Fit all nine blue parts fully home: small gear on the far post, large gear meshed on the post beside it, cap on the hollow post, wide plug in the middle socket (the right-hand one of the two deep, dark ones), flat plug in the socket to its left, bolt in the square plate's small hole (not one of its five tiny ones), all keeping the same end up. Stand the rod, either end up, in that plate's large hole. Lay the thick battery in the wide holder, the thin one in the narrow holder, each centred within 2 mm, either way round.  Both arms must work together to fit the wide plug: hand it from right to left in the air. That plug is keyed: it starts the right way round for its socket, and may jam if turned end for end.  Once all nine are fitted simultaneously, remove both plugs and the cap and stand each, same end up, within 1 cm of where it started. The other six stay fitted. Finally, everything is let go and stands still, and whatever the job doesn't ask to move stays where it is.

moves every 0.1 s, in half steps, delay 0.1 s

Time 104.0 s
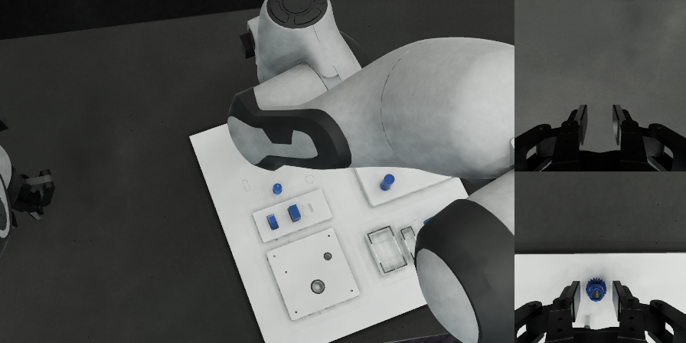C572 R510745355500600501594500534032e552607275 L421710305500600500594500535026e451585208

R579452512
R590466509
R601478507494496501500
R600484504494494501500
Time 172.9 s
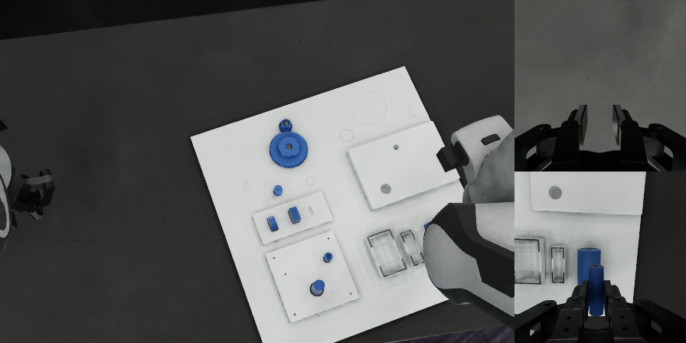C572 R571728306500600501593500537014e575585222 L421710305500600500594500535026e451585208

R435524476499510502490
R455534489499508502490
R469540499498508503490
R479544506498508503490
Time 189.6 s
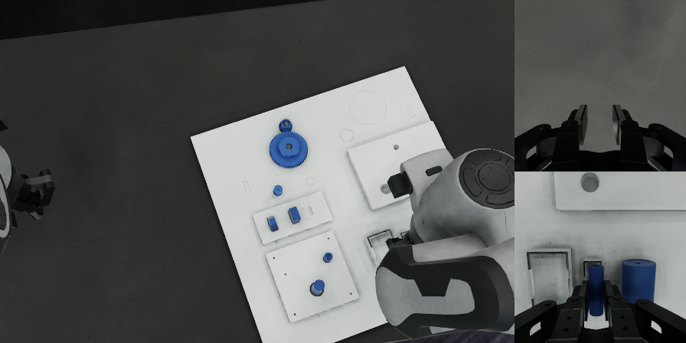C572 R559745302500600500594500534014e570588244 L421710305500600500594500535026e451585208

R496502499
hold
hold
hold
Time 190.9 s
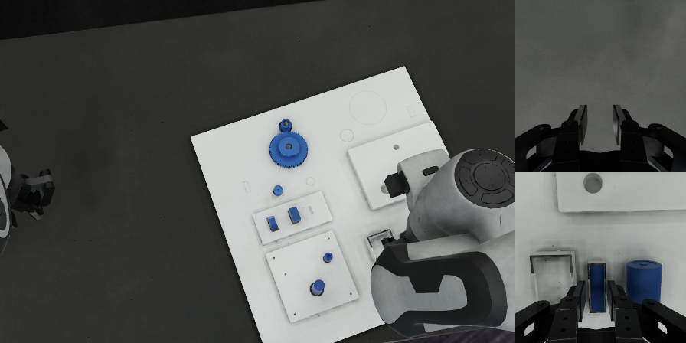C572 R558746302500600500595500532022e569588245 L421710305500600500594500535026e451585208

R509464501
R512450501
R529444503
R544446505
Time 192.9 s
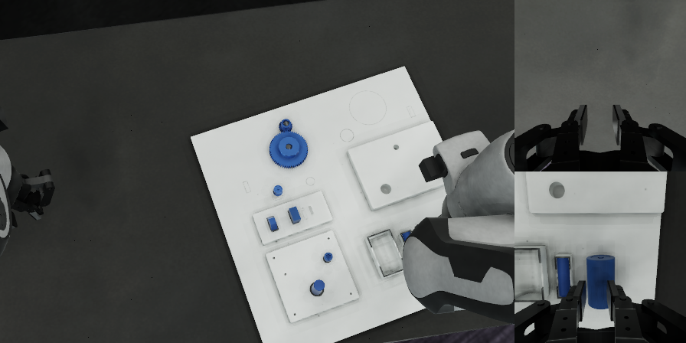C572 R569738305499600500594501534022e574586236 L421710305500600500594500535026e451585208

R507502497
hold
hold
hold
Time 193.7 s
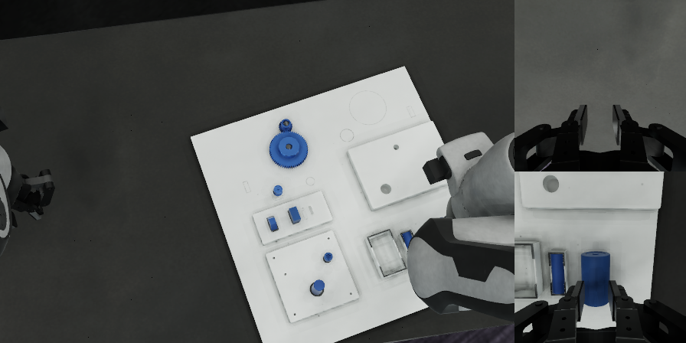C572 R570739305500600500594500535030e574586237 L421710305500600500594500535026e451585208

R496524502502500501510
R496524502
R496522502
R495520504
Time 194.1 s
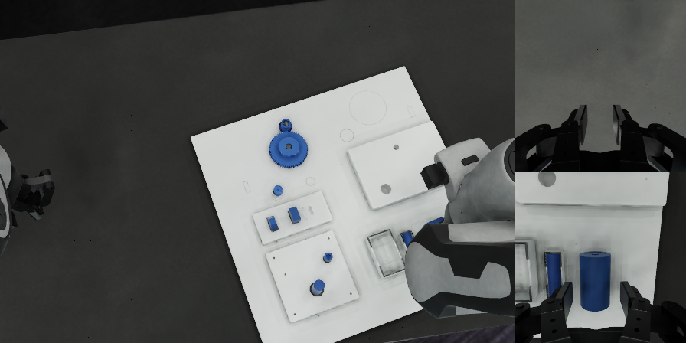C572 R570742304500600500594500535046e573587241 L421710305500600500594500535026e451585208

R494516506
R494514506
R493512507
R492512509
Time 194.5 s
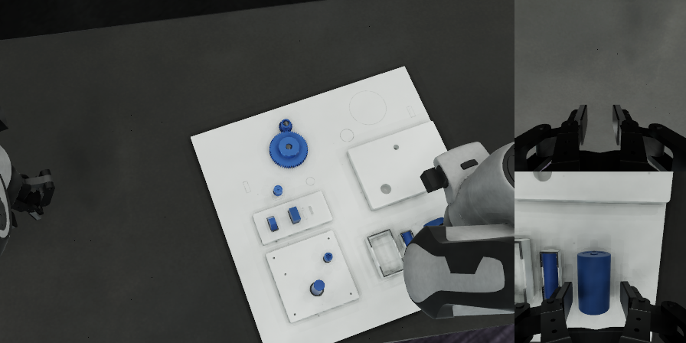C572 R571745304500600500593500535046e573588244 L421710305500600500594500535026e451585208

R492510509
R490508508
R489506509
R491502511
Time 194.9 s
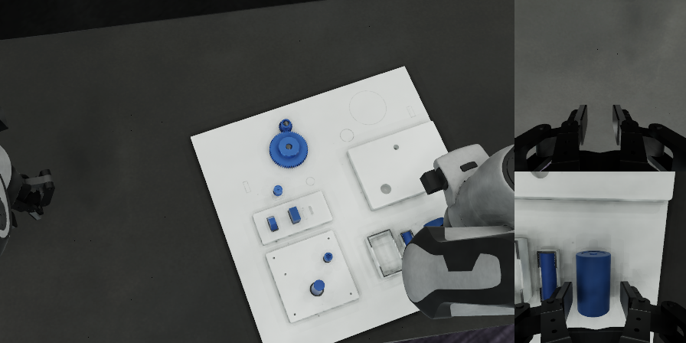C572 R571746304500600500594500535046e573588246 L421710305500600500594500535026e451585208

R491502511
R491500511
R491502511
R493502507
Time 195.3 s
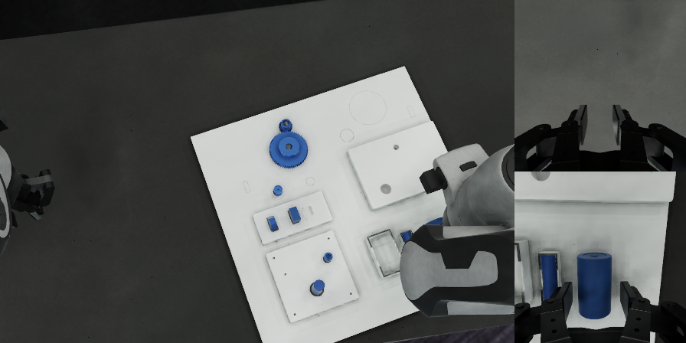C572 R570746304500600500594500535046e572588246 L421710305500600500594500535026e451585208

R497502505
hold
hold
hold
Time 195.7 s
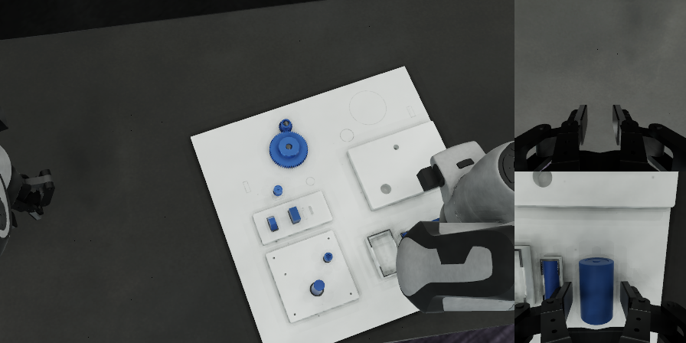C572 R570746305499600500594500535046e572588247 L421710305500600500594500535026e451585208

hold
hold
R500498500500500500460
R500498500500500500460
R500498500500500500460
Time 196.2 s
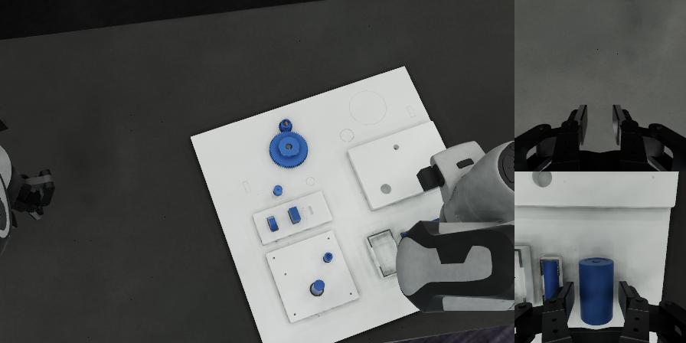C572 R570746305499600500594500535037e572588247 L421710305500600500594500535026e451585208

R501498498500500500469
R501498498500500500469
R501498498500500500469
hold
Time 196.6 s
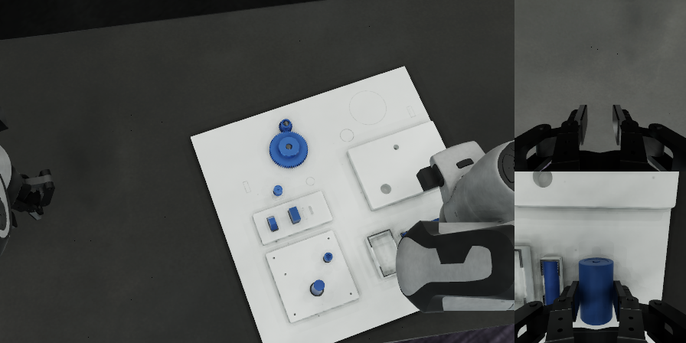C572 R570746305499600500594500535031e572588247 L421710305500600500594500535026e451585208

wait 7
R500486500
R500476500
R495450497
R489426495
R463414487
R438412481
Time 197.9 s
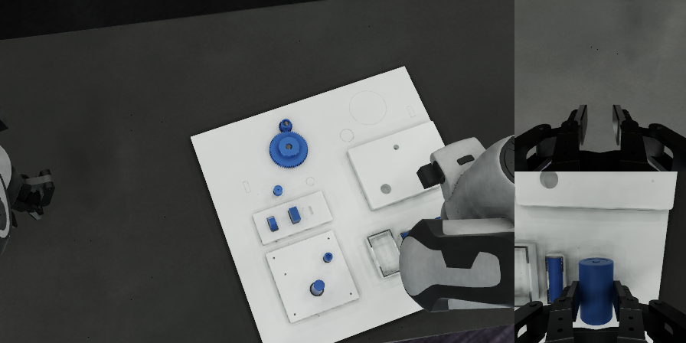C572 R569742305499600499593501536031e573587242 L421710305500600500594500535026e451585208

R424434473503506499490
R424458466
R434480466
R449494468
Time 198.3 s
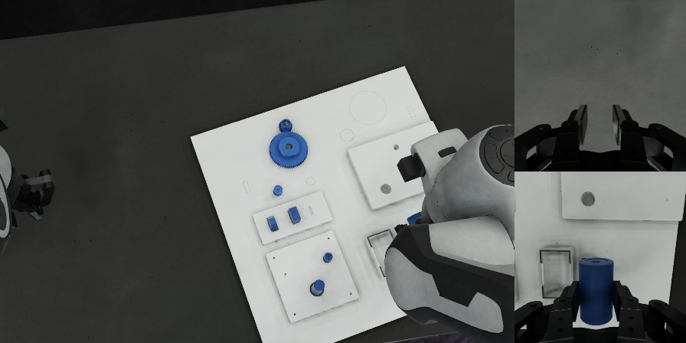C572 R559733304499600501593500536031e573585229 L421710305500600500594500535026e451585208

R460498473
R472496481
R477500484
R480504487499506502490
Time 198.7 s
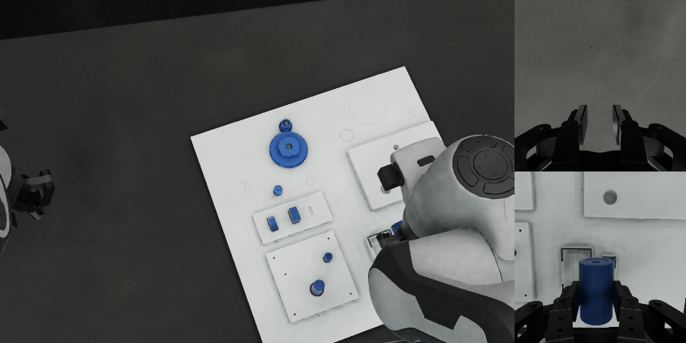C572 R554733302500600500593500536031e572585227 L421710305500600500594500535026e451585208

R480510487499506502490
R478514486499506502490
R477518487500506500490
R478518490500506500490
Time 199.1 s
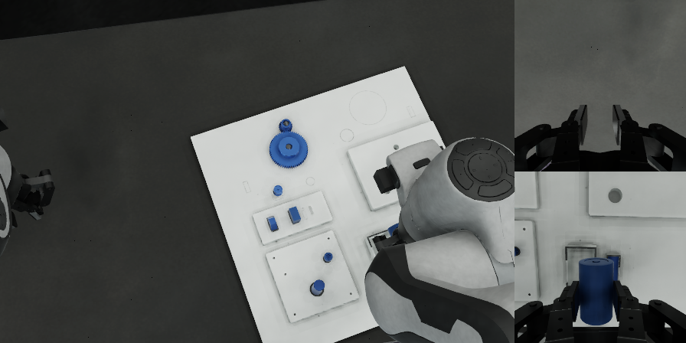C572 R553734301500600500593500536031e572585227 L421710305500600500594500535026e451585208

R481518492
R484516494
R486514496
R488512497
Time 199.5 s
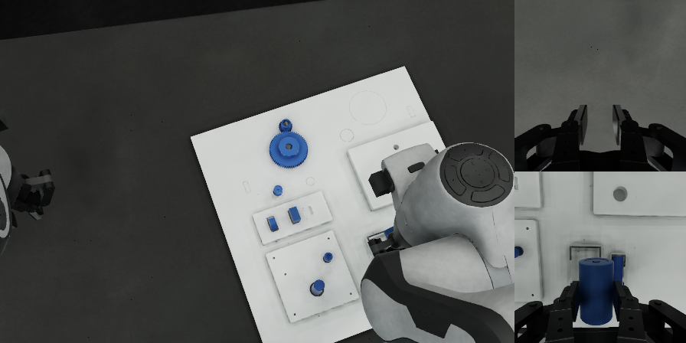C572 R552734300501600500593499536031e572585228 L421710305500600500594500535026e451585208

R488510497
R489510498
R494508498
R498504499
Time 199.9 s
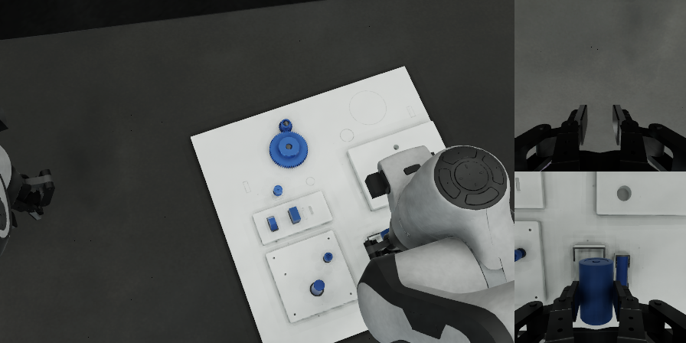C572 R550736299500600500594499534031e571585229 L421710305500600500594500535026e451585208

hold
R502498504
R502496504
R501496503
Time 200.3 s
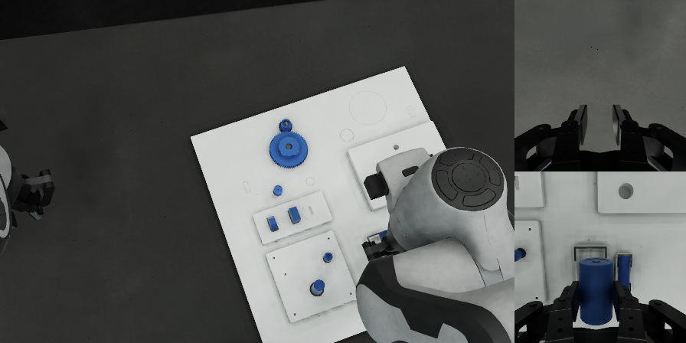C572 R550736299500600500594500533031e571585230 L421710305500600500594500535026e451585208

R499496502
R499496502
R499496502
hold
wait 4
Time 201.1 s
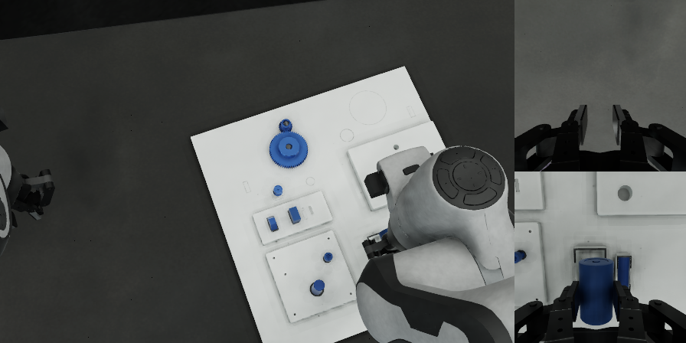C572 R550736300500600500594500533031e571585230 L421710305500600500594500535026e451585208

R500502500
R500504500502498501490
R498506499
R497508501
R498512499
R498514499
R498516499
R499518497
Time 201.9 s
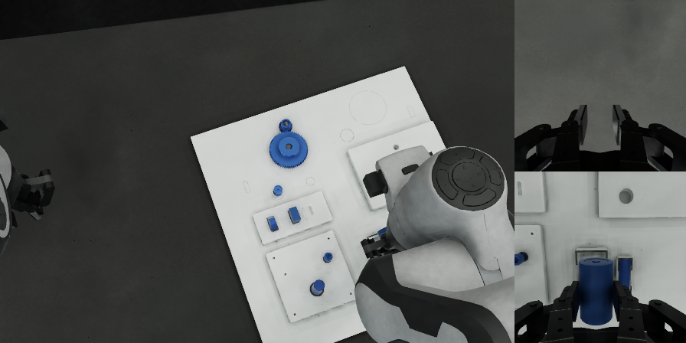C572 R550736300500600501594500533031e571585230 L421710305500600500594500535026e451585208

R499520497
R498520496
R498520496
R497520498
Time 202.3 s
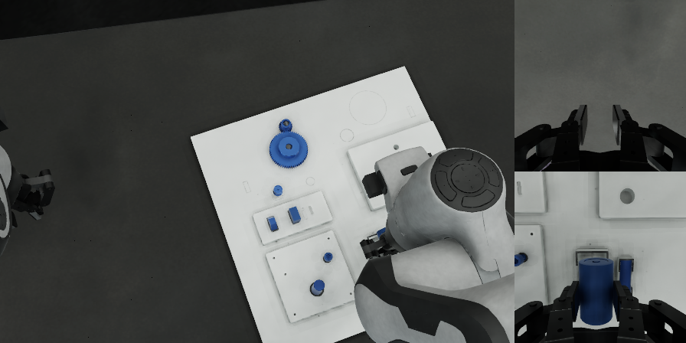C572 R549737300500600501594500534031e571585232 L421710305500600500594500535026e451585208

R497520498
R497520498
R497520498
R496520499
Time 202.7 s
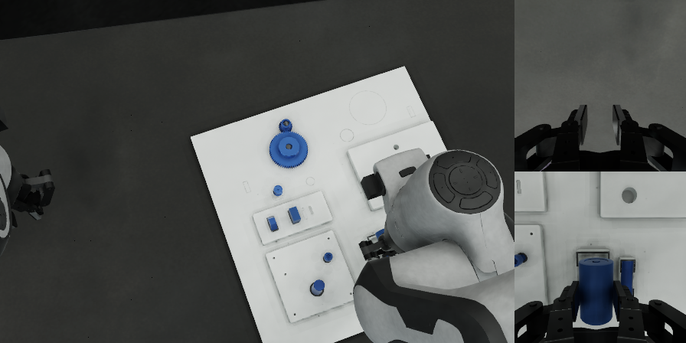C572 R549738300500600501594500534031e570586233 L421710305500600500594500535026e451585208

R496520499
R496520499
R494520501
R494520501
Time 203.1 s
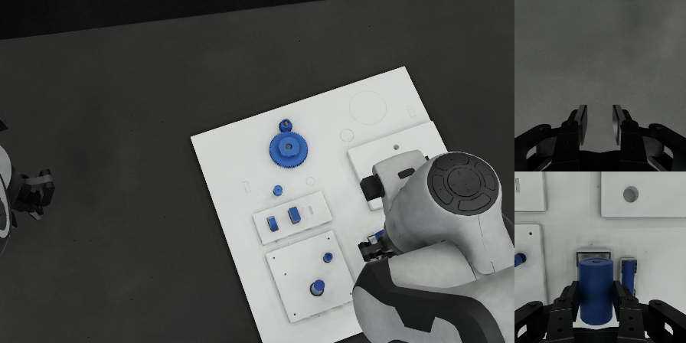C572 R549739300500600501594500534031e570586234 L421710305500600500594500535026e451585208

R494520501
R494520501
R493520503
R493520503
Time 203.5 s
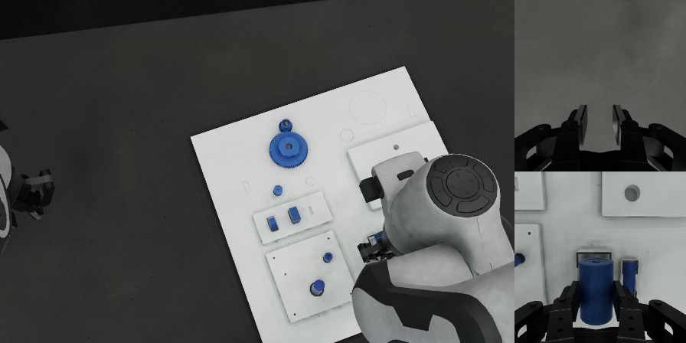C572 R549740300500600501594500534031e569586236 L421710305500600500594500535026e451585208

R493516503
R493514503
R493512503
R494512501
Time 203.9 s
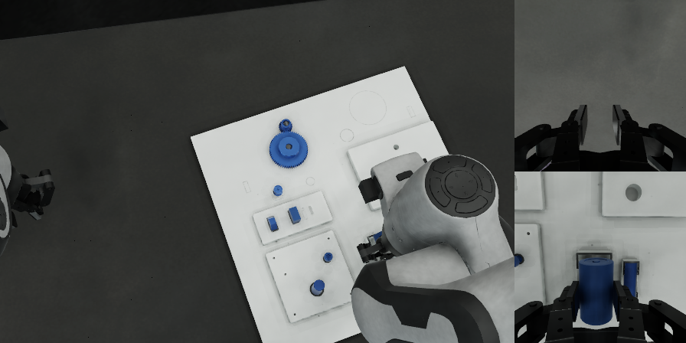C572 R549741300500600501594500534031e569586237 L421710305500600500594500535026e451585208

R494512501
R496510499
R497506501
hold
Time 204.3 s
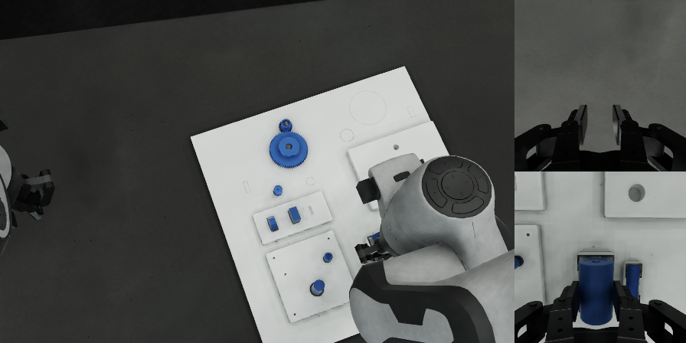C572 R548742300500600501594500534031e568587239 L421710305500600500594500535026e451585208

hold
R502496501
R503496499
R503496499
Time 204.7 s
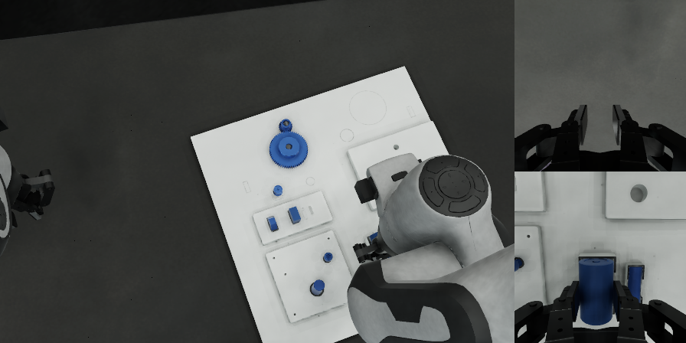C572 R548743300500600501594500534031e568587240 L421710305500600500594500535026e451585208

R503496499
R503496499
R503496499
R503496499
R503496499
R502500501
R501504503
R501508503
R501512503
R501514503
R501518503
R501518503
R499518502
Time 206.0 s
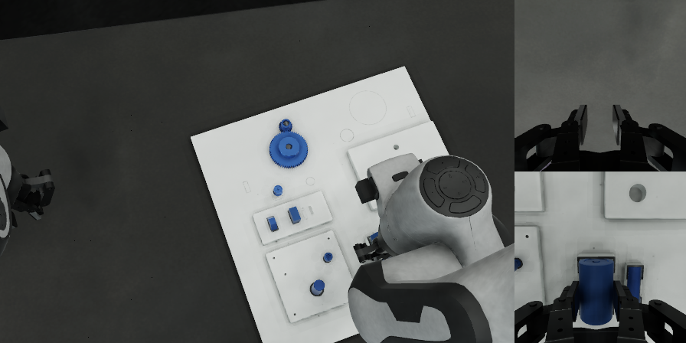C572 R548743300500600501594500534031e568587241 L421710305500600500594500535026e451585208

R499514502
R499512502
R499512502
R499512502
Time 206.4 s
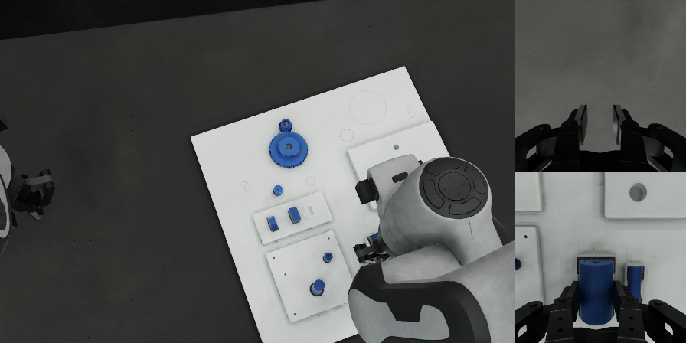C572 R548744300500600501594500534031e567587242 L421710305500600500594500535026e451585208

R499510502
R499508502
R501506503
hold
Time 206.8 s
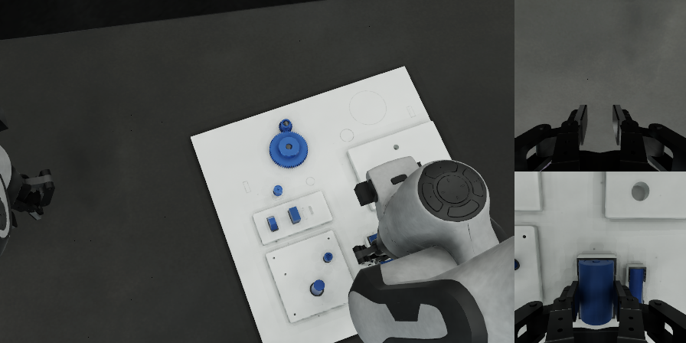C572 R548745300500600501594500534031e567588243 L421710305500600500594500535026e451585208

hold
hold
hold
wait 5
R501498503500500500514
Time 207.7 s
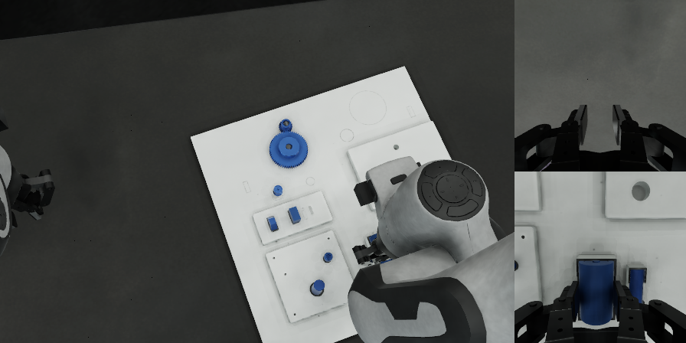C572 R548745300500600501594500534031e567588244 L421710305500600500594500535026e451585208

R501498503500500500509
R501498503500500500509
R501498498
R504502491
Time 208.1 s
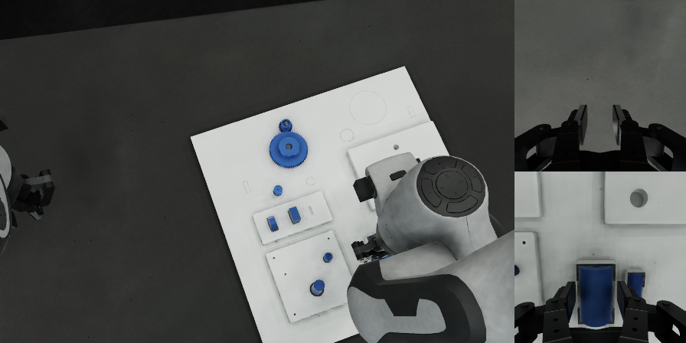C572 R548744302499600502594500534040e567588244 L421710305500600500594500535026e451585208

R504504486
R503504488
R502502489
R501502491
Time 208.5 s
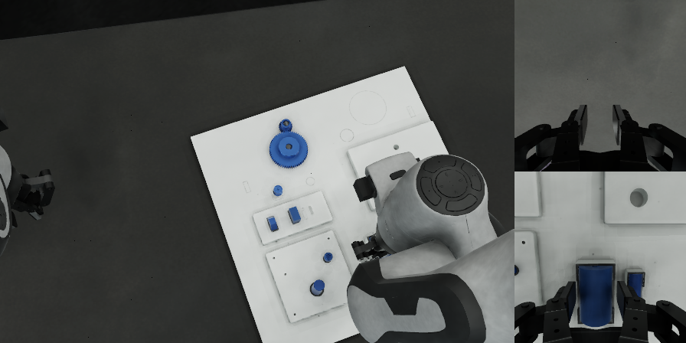C572 R548745301500600501594500534040e567588244 L421710305500600500594500535026e451585208

R502500494
R501498496
R499488497
R500476500
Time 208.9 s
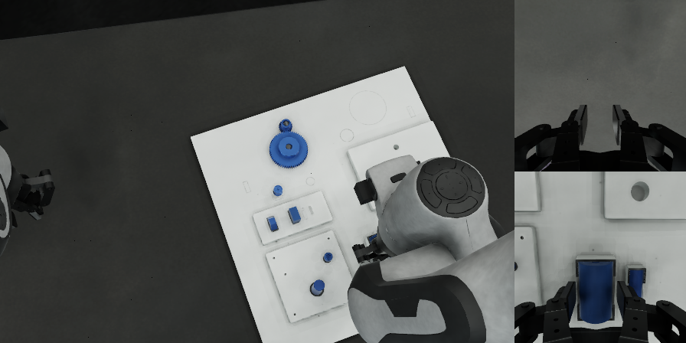C572 R548745300500600500594500534040e567588244 L421710305500600500594500535026e451585208

R500466500
R499456502
R498446503
R497440505
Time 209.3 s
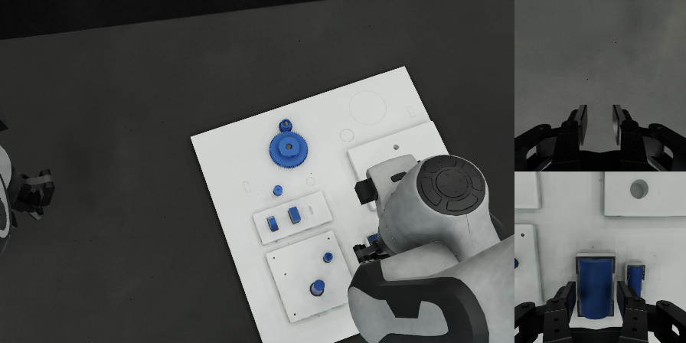C572 R549743300500600499594500534040e568587241 L421710305500600500594500535026e451585208

R469442511
R440448515
R428458517
R410472520
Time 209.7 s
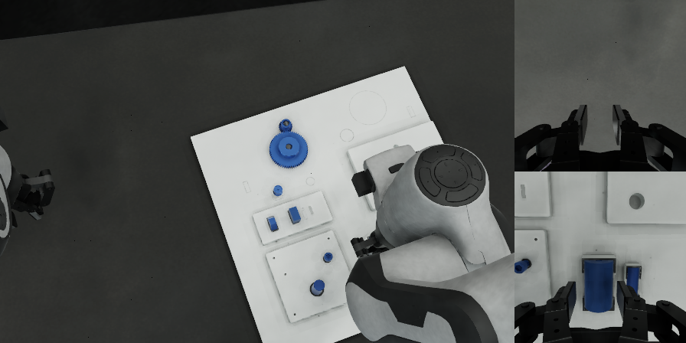C572 R546738301501600500594499535040e569586236 L421710305500600500594500535026e451585208

R404482522
R400490525
R396500527
R392508529496504502500
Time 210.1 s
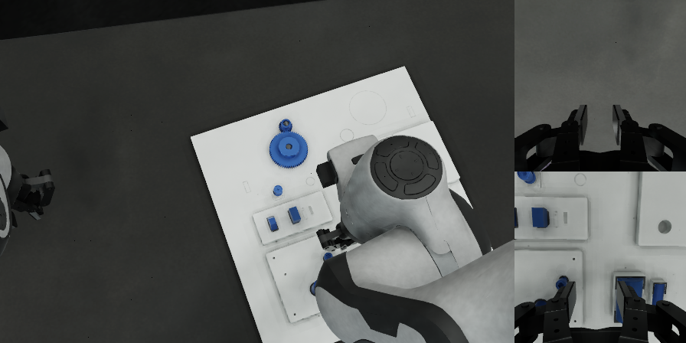C572 R534735304500600502594499535040e567586236 L421710305500600500594500535026e451585208

R394512530494504501500
R398514531
R406512529
R417510527
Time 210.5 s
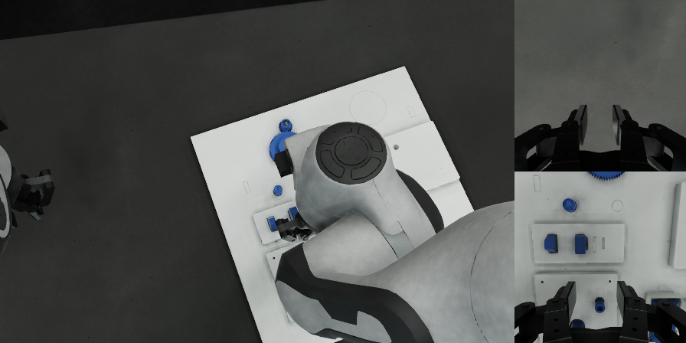C572 R520735307500600501594500534040e562588242 L421710305500600500594500535026e451585208

R429508520
R440506518
R456504512
R463506509
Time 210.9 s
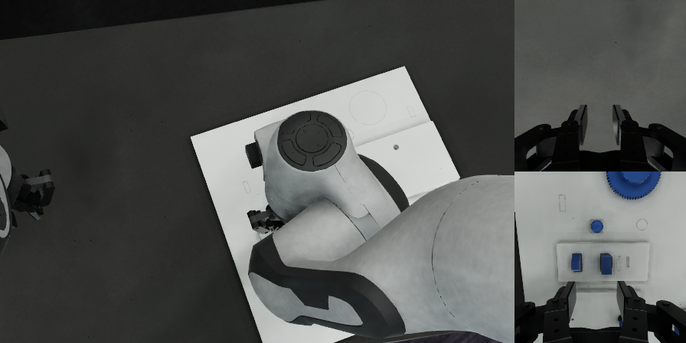C572 R512737310500600501594500534040e559590247 L421710305500600500594500535026e451585208

R469510506
R469512506
R468514505
R467514507
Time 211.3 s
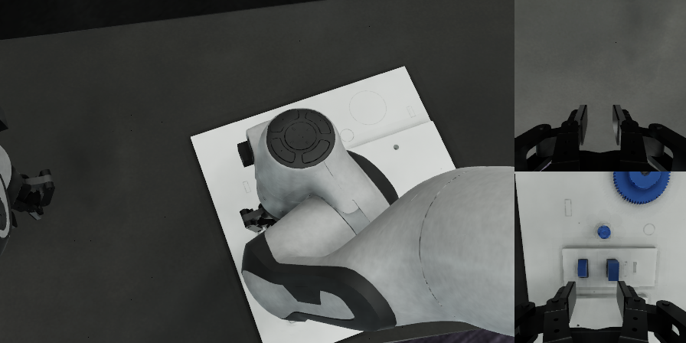C572 R509738311500600500594500534040e557591250 L421710305500600500594500535026e451585208

R466514508
R468512508
R473508508
R476504508
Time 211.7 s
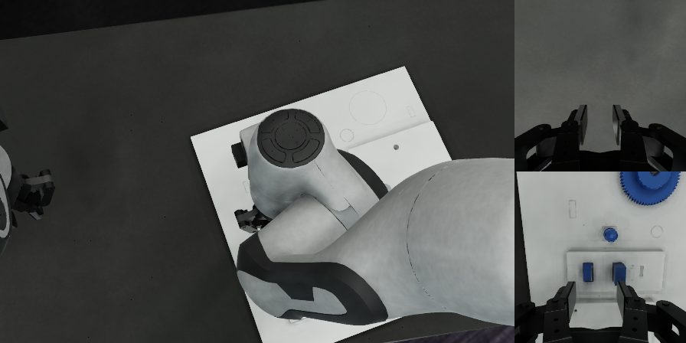C572 R508740311501600499594500534040e556592252 L421710305500600500594500535026e451585208

R478500507
R478498507
R482498505
R486500503
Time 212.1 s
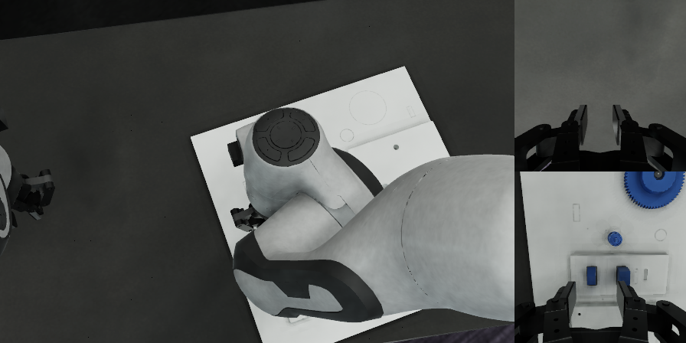C572 R506740312500600500594500533040e556592252 L421710305500600500594500535026e451585208

R494502501
hold
hold
hold
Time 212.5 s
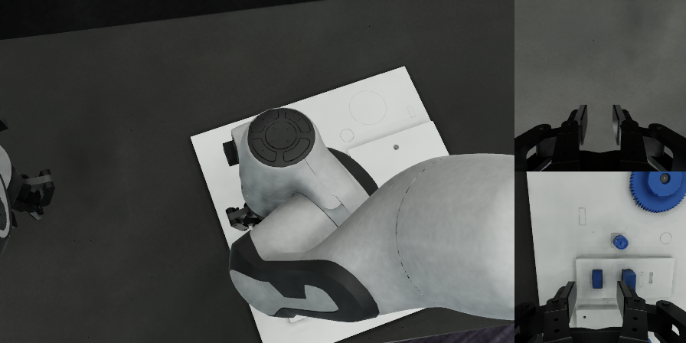C572 R505740312500600500594500533040e555593253 L421710305500600500594500535026e451585208

hold
hold
R502508501500500500486
R502514501500500500486
R502520501500500500489
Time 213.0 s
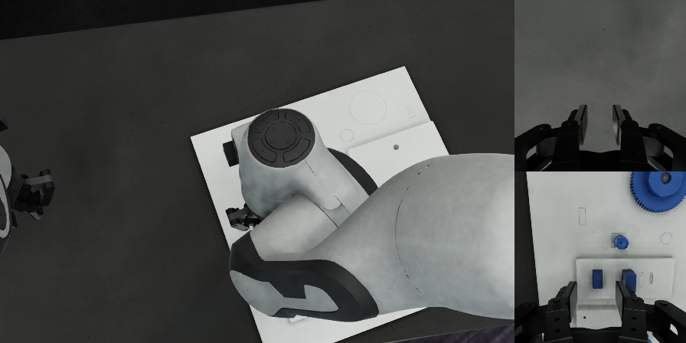C572 R505741312500600500594500533032e555593253 L421710305500600500594500535026e451585208

R502524501
R503526502
R503520502
R504516505
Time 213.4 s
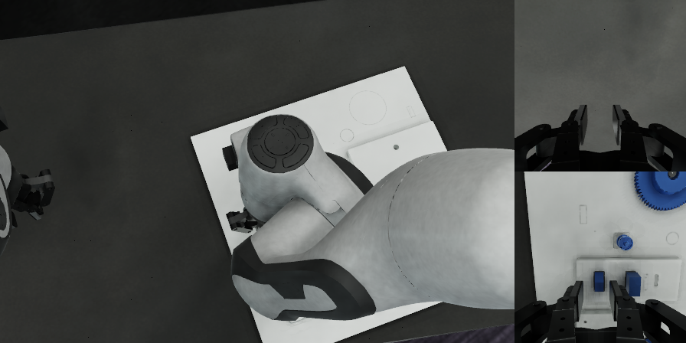C572 R505744311500600500594500534026e554594255 L421710305500600500594500535026e451585208

R503512507
R503508507
R504506505
R504504505
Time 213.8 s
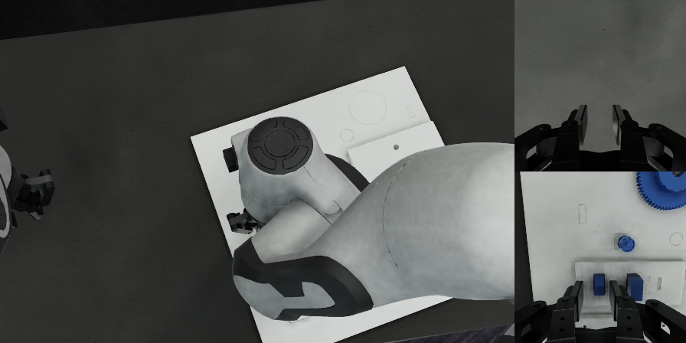C572 R504745311499600500594501533026e553595257 L421710305500600500594500535026e451585208

R504504505
R504502505
R504502505
R502502504
hold
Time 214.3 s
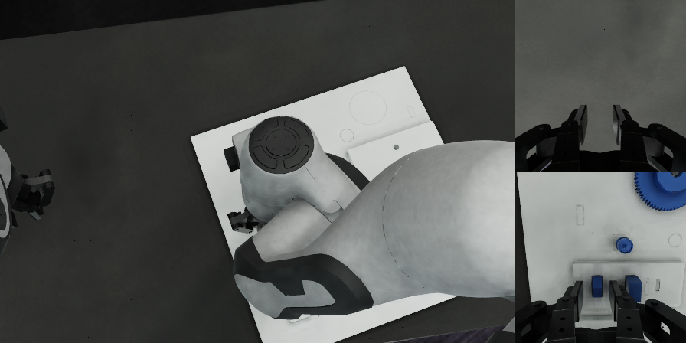C572 R505746312500600500594500533026e553595257 L421710305500600500594500535026e451585208

hold
hold
hold
hold
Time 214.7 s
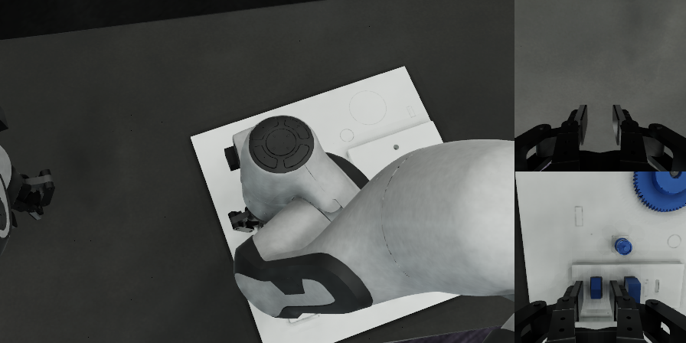C572 R505746312500600500594500533026e553595258 L421710305500600500594500535026e451585208

hold
R501498498500500500474
R501498498500500500474
R501498498500500500477
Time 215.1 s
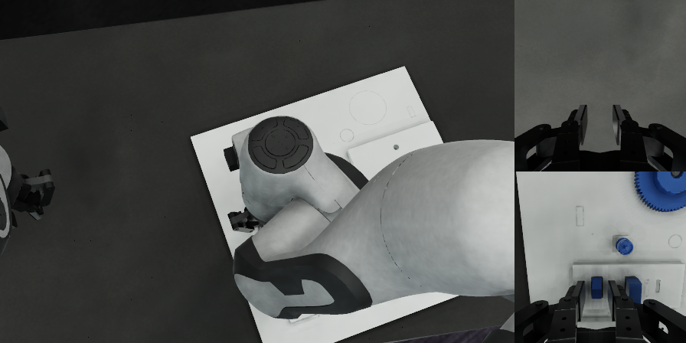C572 R505746312500600500594500533010e553595258 L421710305500600500594500535026e451585208

R501498498500500500490
R501498498500500500491
R501498498500500500491
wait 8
R500494500
R499490502
R499484502
R499480502
R499474502
R499470502
R499466502
R499462502
